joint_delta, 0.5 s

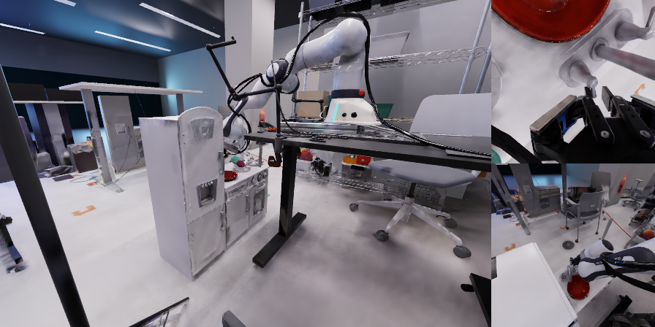R joints -1 98 18 -55 11 175 13, 729 156 62, 37 29 -88, 43 79 44, 22. Camera -240 977 434, 62 -73 -29, -77 -64 0

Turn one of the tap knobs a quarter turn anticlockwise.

R446386516308500567481501
